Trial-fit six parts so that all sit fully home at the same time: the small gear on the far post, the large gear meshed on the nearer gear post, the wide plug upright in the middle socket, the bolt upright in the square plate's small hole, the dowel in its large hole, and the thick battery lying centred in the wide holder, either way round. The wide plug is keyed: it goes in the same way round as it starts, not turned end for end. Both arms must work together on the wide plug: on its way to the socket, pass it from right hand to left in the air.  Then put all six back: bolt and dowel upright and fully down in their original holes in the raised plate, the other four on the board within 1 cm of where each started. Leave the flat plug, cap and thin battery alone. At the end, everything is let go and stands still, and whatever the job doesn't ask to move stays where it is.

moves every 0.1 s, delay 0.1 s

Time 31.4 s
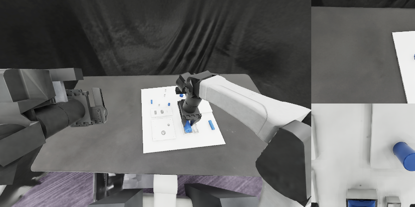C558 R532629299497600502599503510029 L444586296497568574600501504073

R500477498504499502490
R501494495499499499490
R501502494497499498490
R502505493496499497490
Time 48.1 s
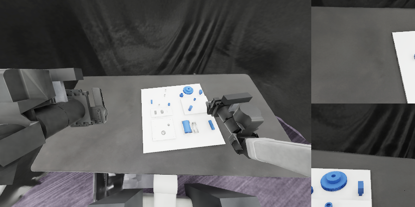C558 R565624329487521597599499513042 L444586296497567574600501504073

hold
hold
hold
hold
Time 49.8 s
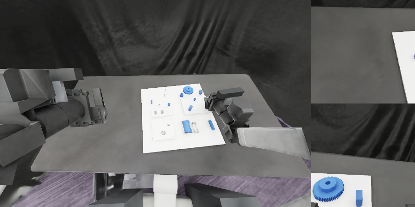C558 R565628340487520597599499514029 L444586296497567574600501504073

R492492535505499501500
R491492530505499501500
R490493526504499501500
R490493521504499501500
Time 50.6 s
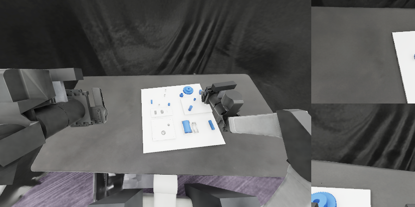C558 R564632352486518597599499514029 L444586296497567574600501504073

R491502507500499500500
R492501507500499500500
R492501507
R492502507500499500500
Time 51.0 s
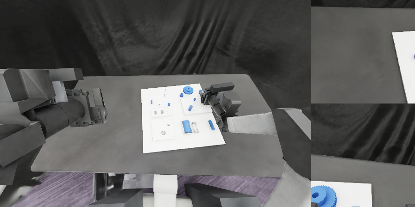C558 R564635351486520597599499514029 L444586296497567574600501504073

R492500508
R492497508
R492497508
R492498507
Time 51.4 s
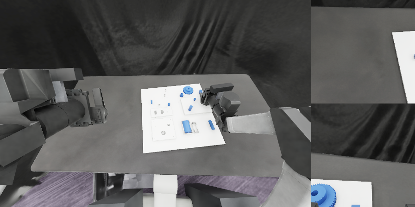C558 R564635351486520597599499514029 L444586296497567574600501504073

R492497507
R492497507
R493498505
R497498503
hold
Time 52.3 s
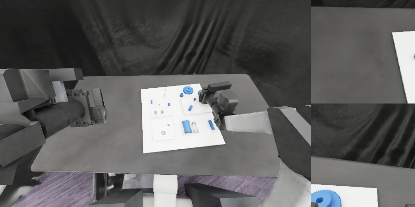C558 R562634353484519597599499516029 L444586296497567574600501504073

R501502499
hold
hold
hold
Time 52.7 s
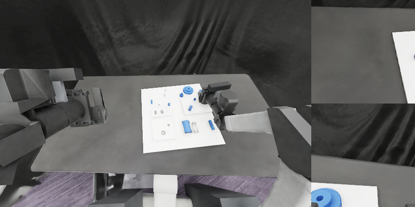C558 R562635353484520597599499516029 L444586296497567574600501504073

hold
R501500500500501500471
R501500500500501500471
R501500500500501500484
R501500500500500500491
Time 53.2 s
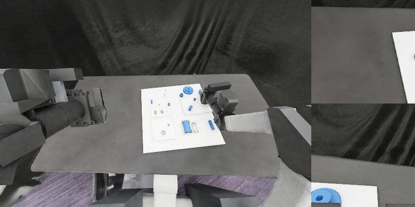C558 R562635353485520597599499516010 L444586296497567574600501504073

R501500500500500500491
R501500500500500500491
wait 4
R500490501502500500491
R499480502504500501491
R499465503507500501491
R499450504510500501491
R500450504510500501491
R498449502510500501491
R496455500508500500491
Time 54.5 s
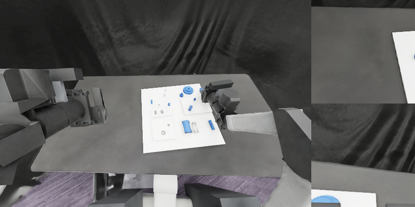C558 R562628354485516598599498516010 L444586296497567574600501504073

R487458491505500500491
R478458483503501501491
R467465474 L506502502498500500460
R463476468501500501491 L512505504497499500460
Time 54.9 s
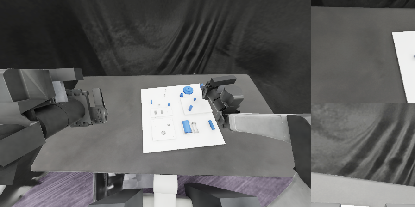C558 R557618352485512598599497516010 L444586296497567574600501504060

R466490465 L515507506495498499470
R470497465497502502491 L524510509492497499492
R471495466498503502491 L529511511491495498509
R471490467499503502491 L533513511489494499500
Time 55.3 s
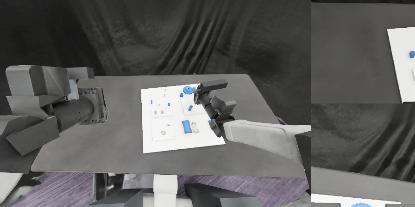C558 R544619342483516597598497518010 L451589299498571570600500502030

R471487468500503503491 L535516510488493499500
R473487468500504503491 L534517510487491499500
R474489468500504503491 L535517509487491499500
R484491475500504503491 L523513505490492499500
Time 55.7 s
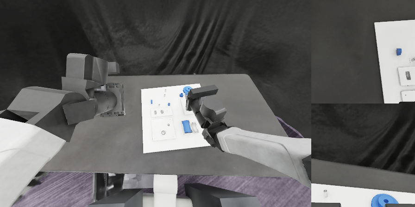C558 R532618333482517597598497518009 L464594304498579561600499504029

R484493475500504503491 L524513503489492499500
R483493474500504503491 L527513503487492499500
R477493469499504503491 L535515507486492500500
R481491474500503503491 L528514503488494500500
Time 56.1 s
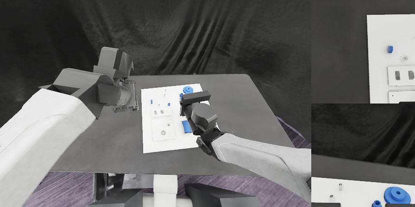C558 R524619326483519597598496518009 L474597308497584554600498509029

R482490474500503503491 L524514497489494501500
R483492473500504503491 L521512495491494501500
R479494469499504503491 L526510498492494501500
R473500466499503503491 L533511498494496501500
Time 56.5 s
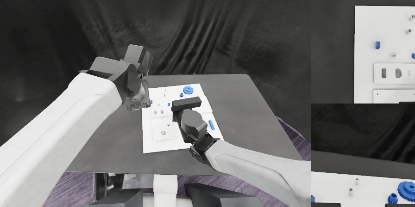C558 R515618319484519597598497517009 L483600308496588547599498512029

R475506468498503503491 L536512496495497501500
R484507475499504503491 L529510495497497501500
R494511484499505502491 L526509495497496501500
R500515490499505502491 L522507497498496502500
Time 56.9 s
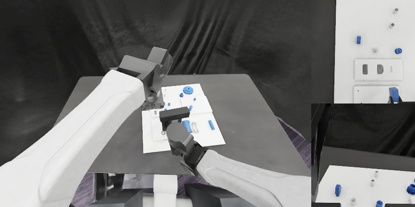C558 R506619311483520597598498518009 L494603307497590544599498511029

R502517493499504501491 L521506498498496502500
R500514494500502502491 L518507497498497502500
R499507494501501503491 L512506497498497502500
R499501495502501504491 L509506497498497502500
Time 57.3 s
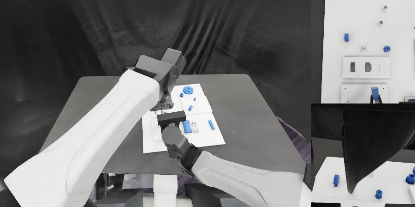C558 R507624310486523596599495515009 L501603307497590544599497512029

R499497496502501505491 L508506498498497502500
R499496497502501505491 L509506498499497502500
R499496497502500505491 L510506498498498502500
R499496497502500505491 L509506498498498502500
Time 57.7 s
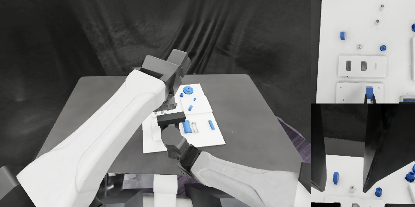C558 R507625309487523596599496515009 L503603307496590544599497513029

R499496497502500504491 L509506498499498502500
R498495499502500504491 L506507498499498502500
R498494500502500503491 L504506498498498503500
R499496501 L502506499498498502500
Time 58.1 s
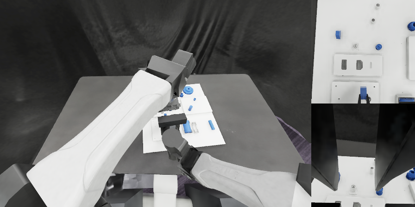C558 R506624309486521597599499515009 L505603306497590544599497513029

R500498500 L501506499498498502500
L500506499498499502500
L500506499498499502500
L500506499
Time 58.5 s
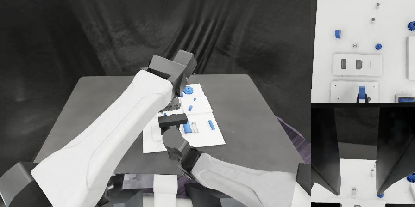C558 R506624309486521597599500514009 L505604306496590544599498514029

L500504499
hold
hold
hold
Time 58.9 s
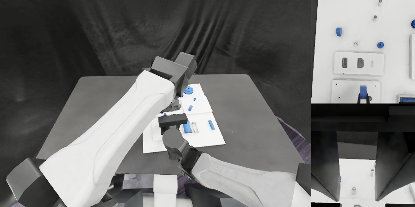C558 R506624309486521597599500514009 L505605306494590542599499515029

hold
L500508504
L499517508500500501500
L498527513
L497534516
L498536516
L498525515
L498519515
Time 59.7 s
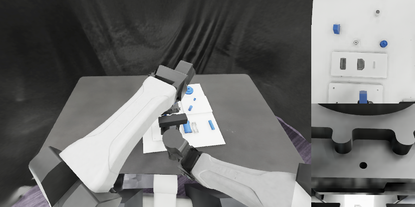C558 R506624309486521597599500514009 L505614308492591540599502516029

L498515515503501499500
L497517513
L497516511
L496517509
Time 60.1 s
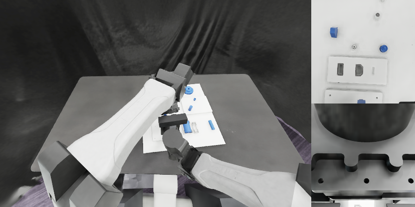C558 R506624309486521597599500514009 L506617310493591542599500516029

L496516509
L496517509
L496517509
L495515508
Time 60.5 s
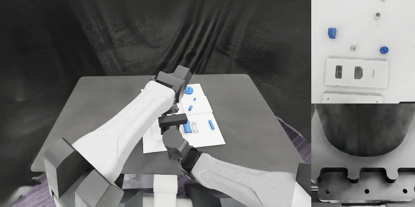C558 R506624309486521597599500514009 L506619311493591542599500516029

L495513507
L496510507
L496509506
L496509506
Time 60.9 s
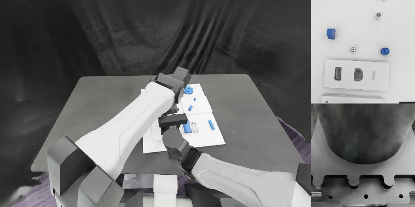C558 R506624309486521597599500514009 L506620311493590542599500516029

L496508505
L496507504
L498505503
L500502502
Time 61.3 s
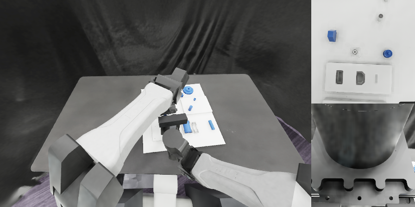C558 R506624309486520597599500514009 L504622312492590542599501515029

hold
hold
hold
L501500498
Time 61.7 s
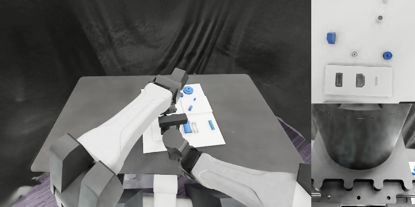C558 R506624309486521597599500514009 L504623313493590543599501515029

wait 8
L500500499500500500471
L500500499500500500471
L500499499500500500484
L499499499500500501492
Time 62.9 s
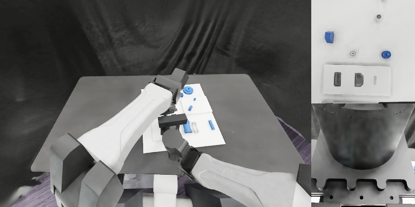C558 R506624308486521597599499515009 L505623313494590543599500514009

L499499499500500501492
L498499499500499501492
L498499500
L498499500
L498499500
L498499500
L498499500
L498499500
L498499500
L498499500
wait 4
R500499500500500500523
R500499500500500500523
R500499500500500500521
L504498502
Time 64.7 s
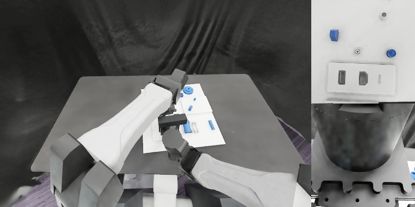C558 R506624308485521597599499515033 L503623312490591541599504515009

L506498504502501497492
L506498504502501497492
L505498505502501497492
R501499496 L506498504502501497492
R502499491 L506498504502501497492
R504498480 L505499508501502498492
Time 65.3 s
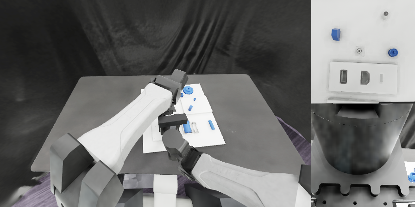C558 R506623308486520597599500515032 L503623312491590542599503516009

R504499471 L502500512
R504499462 L500501518498503499492
R505499463 L496505520496503501492
R506502472498502499500 L492508514494503502492
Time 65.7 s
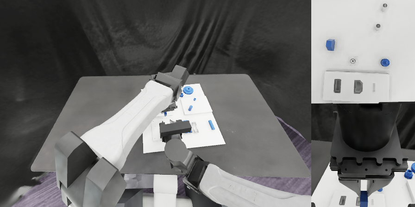C558 R507620298484519597599499517032 L505621319493589546599499516009

R506503477497503499500 L488511507492504504492
R506506480497503499500 L488511502490505504492
R506508483497502499500 L491510500491505504492
R505509489498502499500 L491510499490505504492
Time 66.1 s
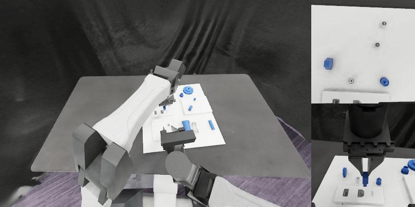C558 R508618292485519597599500516032 L504622326493589545599500515009

R504509494 L490511497490505504492
R503508496 L491511495490505504492
R501507496 L490514491490504504492
R501507496 L490516489490504504492
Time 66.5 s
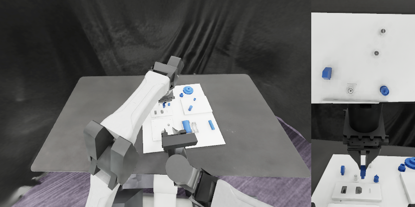C558 R509619291486519597599500514032 L503623328493590543599501513009

R500507496 L492517489491503504492
R500507497 L493518491491503504492
R500505498 L493516492492503503492
R500504499 L493513492493503503492
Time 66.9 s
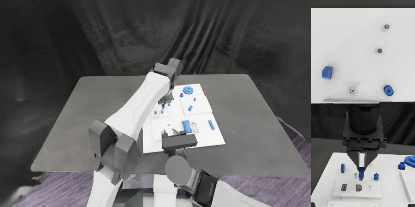C558 R509619290486520597599500514032 L503626328492591540599504512009

R500503500 L492509491493502502492
R500503500 L493508491493502502492
R500503500 L493508491494502502492
R500502500 L494508491494502502492
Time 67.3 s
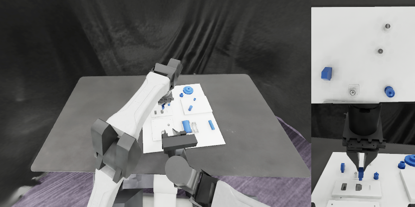C558 R509620290486520597599500514032 L503626328492591540599504512009

R500502500 L494509491494502502492
R500502500 L494508491494502502492
R500502500 L495508493495502502492
R500502500 L497506495497501501492
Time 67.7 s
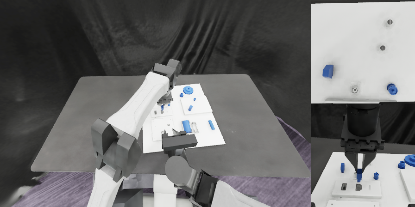C558 R509620290486520597599500514032 L501627327491593536599506510009

R500502500 L499503498
R500502500
hold
hold
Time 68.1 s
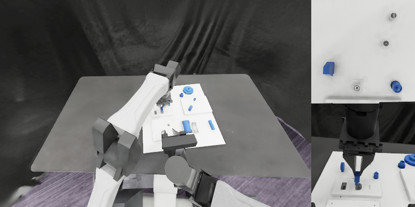C558 R509620290487521597599500514032 L501629326491594534599506510009

L501498501
L501497502
L502496502
L502496502
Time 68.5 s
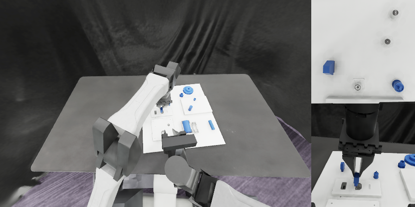C558 R509620290487521597599499514032 L501629325490594533599507510009

L502496503
L502495503
L502495503
L502495503
L502496503
L501496502
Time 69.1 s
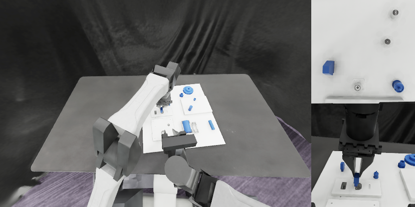C558 R509620290487521597599499514032 L501629325490594534599507510009

L501496502
L501496501
L500496500
L500496500
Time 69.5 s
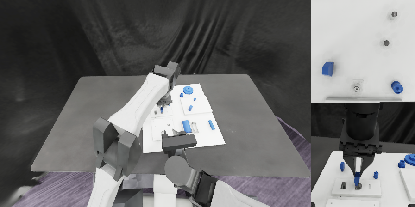C558 R509620290487521597599499514032 L501629326491593534599506510009

L502499499500500500492
L503501498499501501492
L503503498
L501505499
L500508498498500501492
L500510498
L500512498497500502492
L500515498497500502492
L500515499497500502492
L501515500
L502516501498500501492
L502516502
L502518502498500501492
L503519503
L503519504499500501492
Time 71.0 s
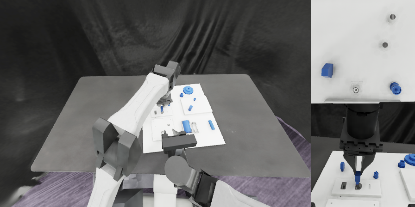C558 R509620290487521597599499514032 L502629327491593535599505510009

L503520505
L503521504
L502523502
L502523502497500502492
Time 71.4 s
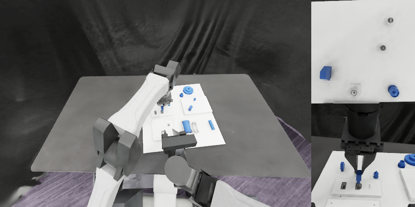C558 R509620290487521597599499514032 L502629328492593537599505510009

L501522501497500502492
L501522500497500502492
L501520500497500502492
L501520500497500502492
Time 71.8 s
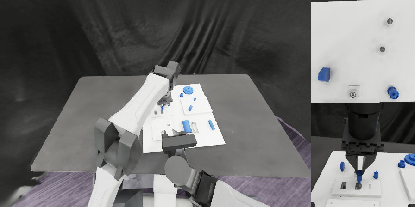C558 R509620290487521597599499514032 L502630328492593537599504510009

L501519499497500502492
L501512499
L500511498
L501511498
